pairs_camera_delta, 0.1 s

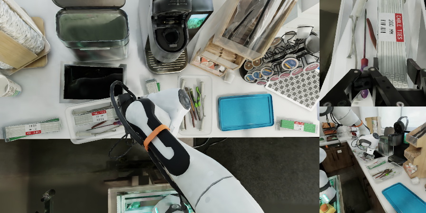R -180 27 808, -75 15 65, -20 -98 -1, 48. Camera 891, 16 -6 -98

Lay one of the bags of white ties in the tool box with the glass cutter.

position x=-7 y=-11 z=+13 rotation rx=+1.2 ry=-0.6 rz=-0.7 grip=-40
